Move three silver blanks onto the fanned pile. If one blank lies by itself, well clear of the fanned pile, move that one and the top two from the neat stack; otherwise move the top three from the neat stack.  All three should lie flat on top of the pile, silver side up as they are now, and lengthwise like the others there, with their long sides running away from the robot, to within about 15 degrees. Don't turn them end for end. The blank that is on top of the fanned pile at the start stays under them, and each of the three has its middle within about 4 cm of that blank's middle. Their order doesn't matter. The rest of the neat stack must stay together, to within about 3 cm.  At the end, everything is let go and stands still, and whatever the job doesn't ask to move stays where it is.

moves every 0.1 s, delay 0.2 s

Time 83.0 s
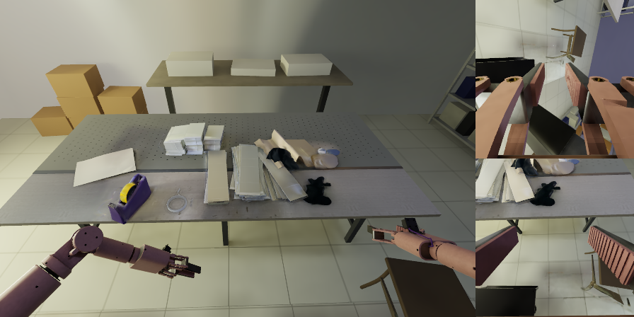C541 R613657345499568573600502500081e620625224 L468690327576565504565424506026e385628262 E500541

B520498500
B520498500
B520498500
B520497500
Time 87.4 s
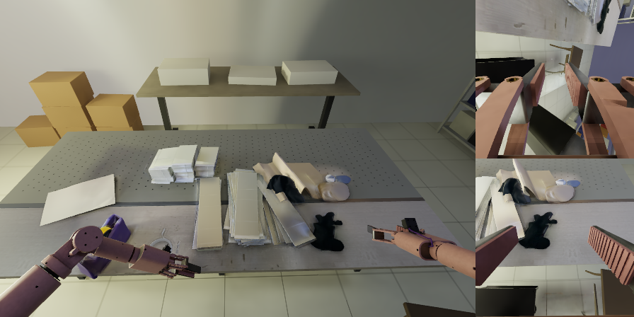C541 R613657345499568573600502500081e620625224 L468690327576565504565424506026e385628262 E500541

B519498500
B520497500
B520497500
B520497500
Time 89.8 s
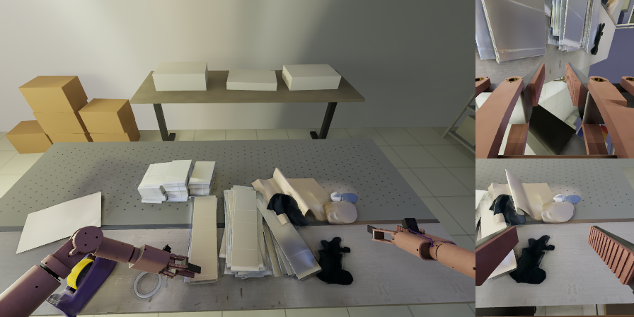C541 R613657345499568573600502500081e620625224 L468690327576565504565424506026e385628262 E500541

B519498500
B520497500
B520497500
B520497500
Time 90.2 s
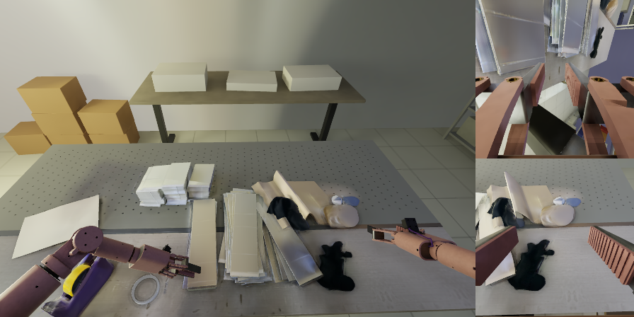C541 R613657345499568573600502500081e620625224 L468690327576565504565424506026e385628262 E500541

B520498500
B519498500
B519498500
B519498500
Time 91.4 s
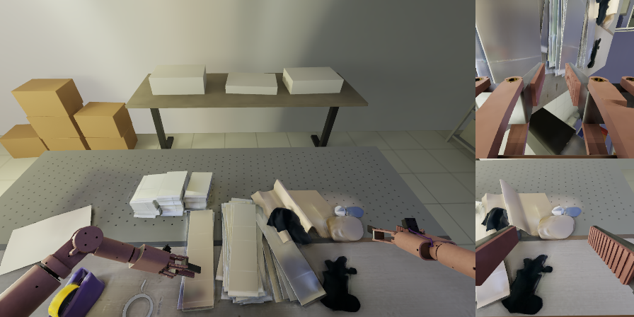C541 R613657345499568573600502500081e620625224 L468690327576565504565424506026e385628262 E500541

B519498500
B519498500
B520497500
B520497500
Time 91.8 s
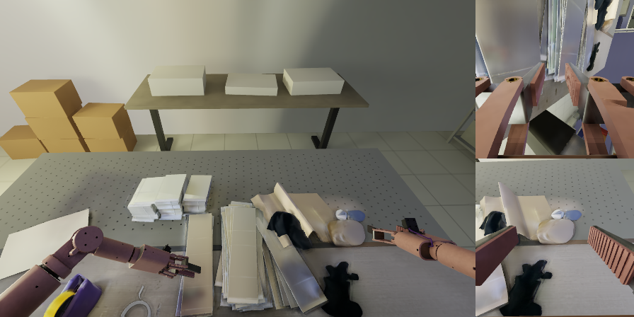C541 R613657345499568573600502500081e620625224 L468690327576565504565424506026e385628262 E500541

B520497500
B520498500
B519498500
B519498500
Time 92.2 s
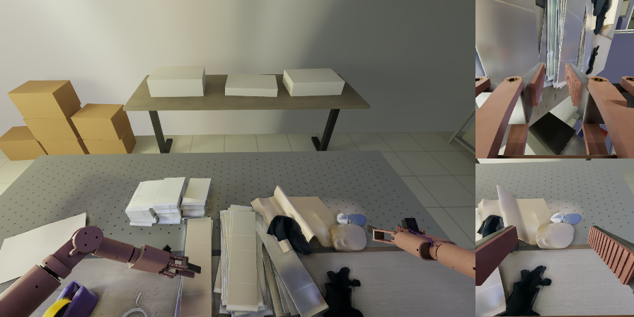C541 R613657345499568573600502500081e620625224 L468690327576565504565424506026e385628262 E500541

B514498500
B510498500
B505499500
hold
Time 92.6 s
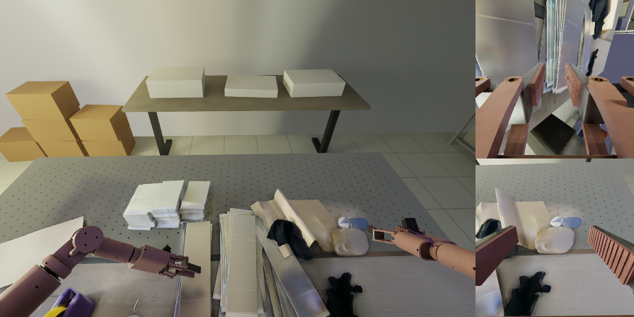C541 R613657345499568573600502500081e620625224 L468690327576565504565424506026e385628262 E500541

hold
hold
R500507500e500507500 L500507500e500507498
R500514500e500514500 L500514500e500514498
R500512500e500512500 L500512500e500512498
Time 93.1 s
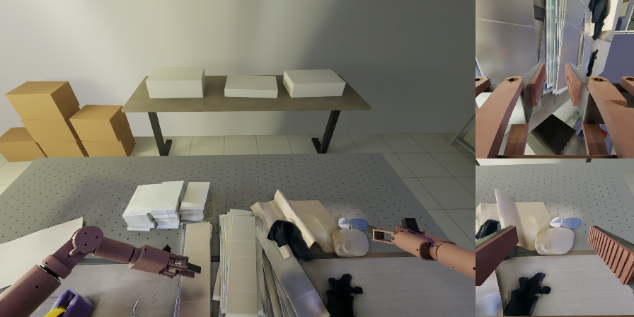C541 R613657345499568573600502500081e620625224 L468690327576565504565424506026e385628262 E500541

R500506500e500506500 L500506500e500506499
R500503500e500504501 L500503500e499504499
R500503500e500505501 L500503500e499505499
R500503500e500506502 L500503500e499506498
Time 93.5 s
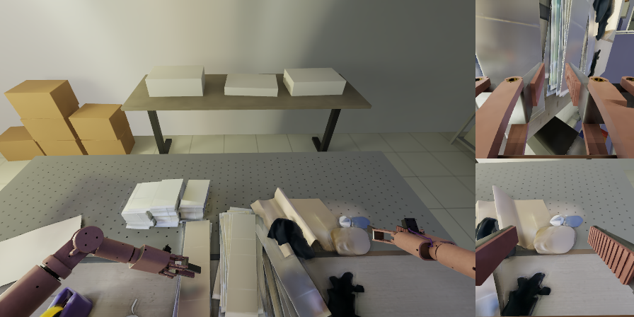C541 R613658345498568573600502500081e619625224 L468691327576565504565424506026e385628262 E500541

R500503501e500504501 L500503500e500504499
R499503500e500503501 L500502500e500503498
R500503500e500504500 L500503500e499504499
R500503500e501506501 L500503500e499505499
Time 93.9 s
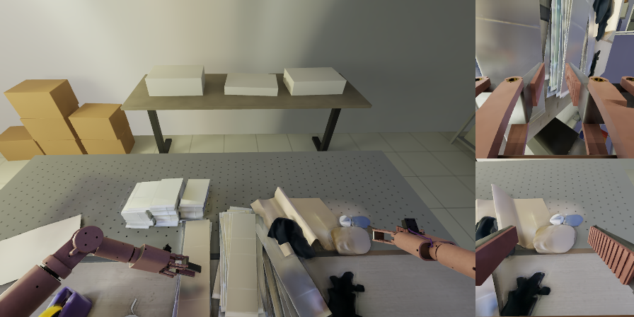C541 R613658345499569573600502500081e619625224 L469690327576564504564424506026e385628262 E500541

R500503500e501507502 L499503500e499506498
R500503500e500505500 L500504500e500505499
R500502500e500504500 L500503500e500504499
R500503500e501505501 L500503500e499505499
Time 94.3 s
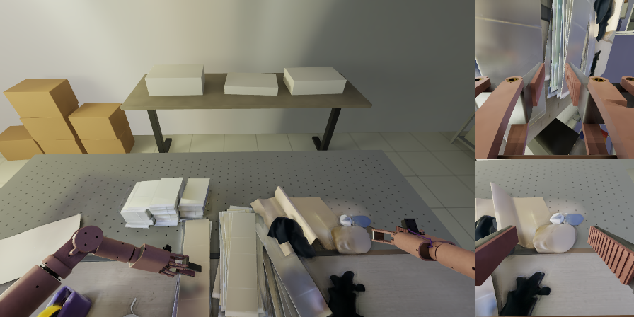C541 R613658345499569573600502500081e619625224 L469690327576564504564423506026e385628262 E500541

R500503500e501506501 L500503500e499506499
R500504500e500504500 L500503500e500504499
R500503500e500503500 L500502500e500503499
Re500503501 Le499503499
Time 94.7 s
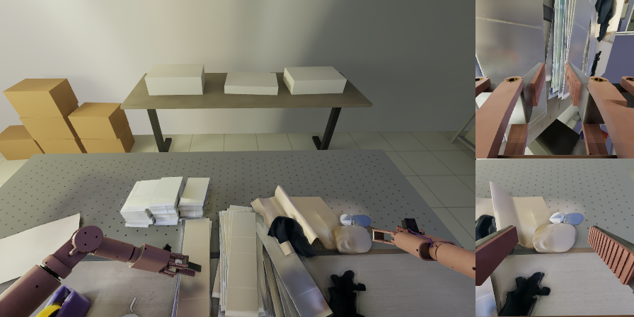C541 R613658345499569573600502500081e619625224 L469690327576564505564423506026e385628262 E500541

Re500503501 Le499503499
Re501503501 Le499503499
Re501503501 Le499503499
Re500503501 Le499503499
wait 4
E500581
E500581
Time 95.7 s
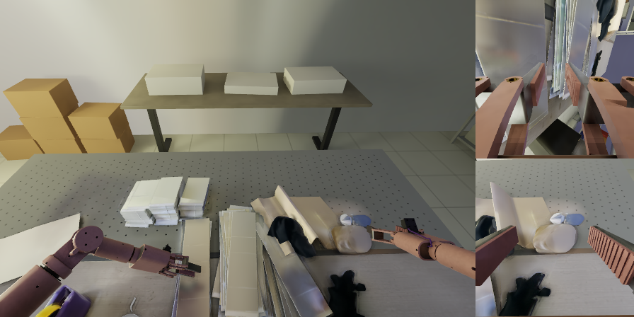C541 R613658345498568573600502500081e619625224 L468690327576564504564424506026e385628262 E500543

E500535
E500505
hold
hold
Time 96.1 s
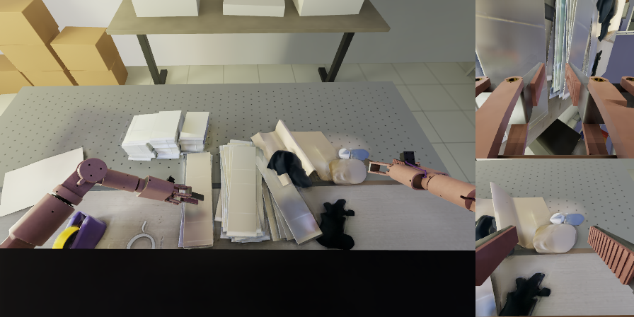C557 R613653344498568573600502500081e619620223 L468685326576564504564424506026e385623261 E500557

L500508502
L500515504
L500516505501500500500
L500516506
L500513503
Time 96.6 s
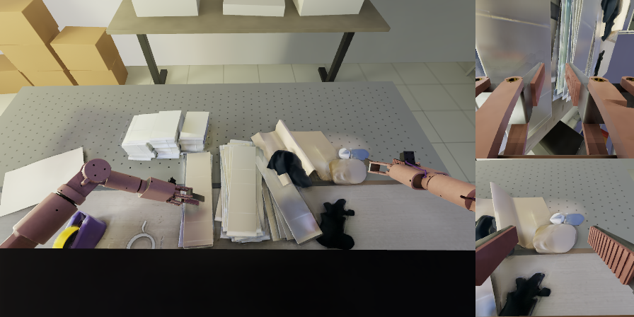C557 R613653344498568573600502500081e619620223 L469690326576564504564424505026e386623262 E500557

L500510501
L500508500
L500506500
L495503495
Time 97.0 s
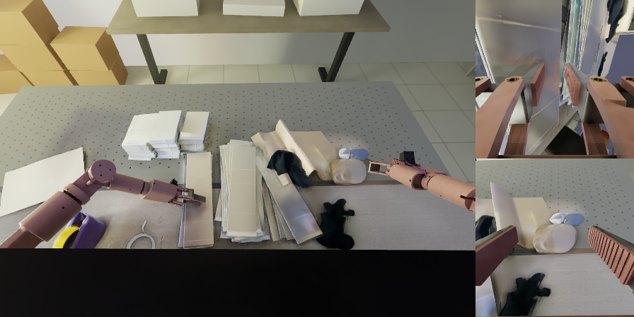C557 R613653344498568573600502500081e619620223 L469694328577564505564423505025e386623264 E500557

L490502489
L486502487
L484501487
L483502489
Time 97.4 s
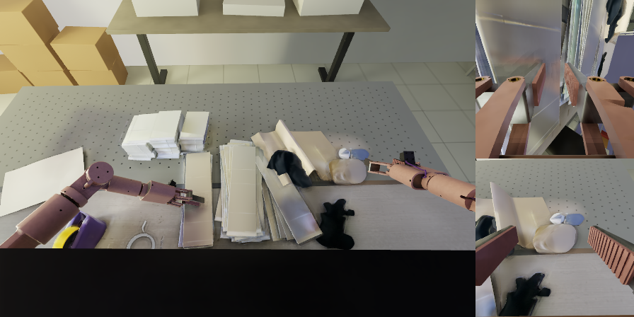C557 R613653344498568573600502500081e619620223 L467694326577563506563423504024e385623262 E500557

L482502491
L485495495
L489489498500500499500
L474491497501500495500
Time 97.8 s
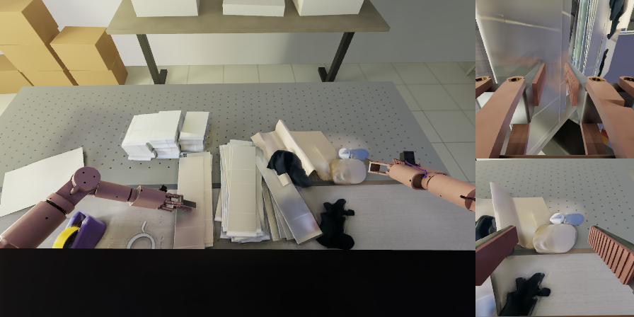C557 R613653344498568573600502500081e619620223 L460694322577563505563423505024e380622257 E500557

L457496496501500492500
L456504497500499492500
L461509498500499493500
L480507500500499497500
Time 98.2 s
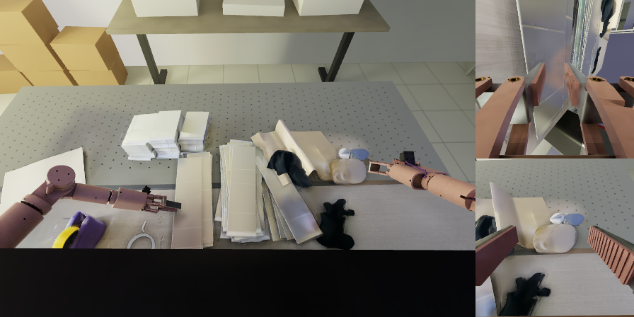C557 R613653344498568573600502500081e619620223 L447692320582557505557418503024e371620256 E500557

L497503502
L507504501
L510506501
L506503500
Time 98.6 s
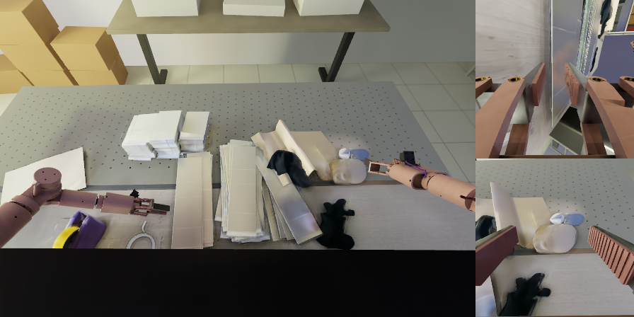C557 R613653344498568573600502500081e619620223 L440694320584553506553415504024e368619258 E500557

hold
hold
hold
L502502501
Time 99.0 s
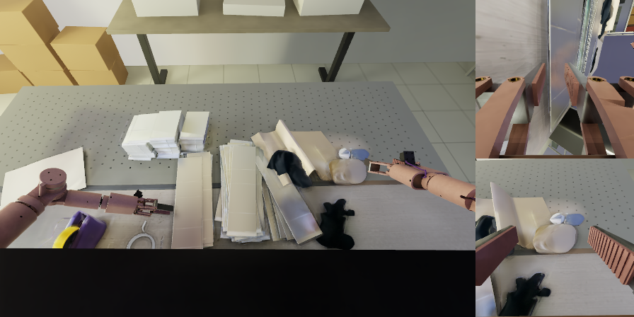C557 R613653344498568573600502500081e619620223 L442695320585553506553415505024e369619258 E500557

L505503501
L508505502
L510506502
L511506502
L510506502500501500500
